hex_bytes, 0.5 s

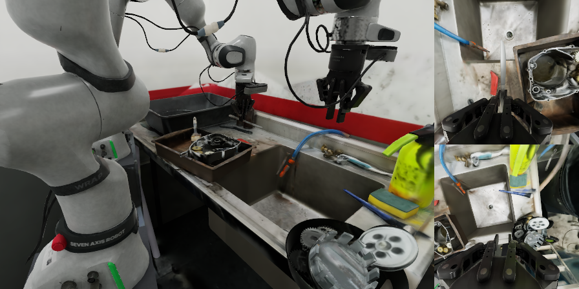R 304 182 598, 0 100 0, 46 0 -89, 28. L 118 344 1090, -1 100 -1, -80 -2 -60, 11. Camera 503, 0 40 92, 100 0 0

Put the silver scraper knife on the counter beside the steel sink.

800800800800800800AF8A1FA1F812800800800FFF
